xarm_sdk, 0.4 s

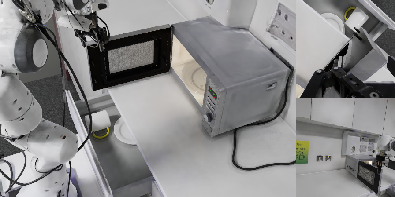R 295 367 220, 6 -7 -100, -62 78 -9, 75. Camera 1 -807 1080, 30 66 -69, 91 -41 0
arm.set_servo_cartesian([294.5, 366.6, 220.1, -175.0, 0.2, -141.6])
arm.set_gripper_position(732)

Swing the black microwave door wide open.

arm.set_servo_cartesian([284.9, 393.5, 280.4, -172.9, -0.2, -146.8])
arm.set_gripper_position(736)
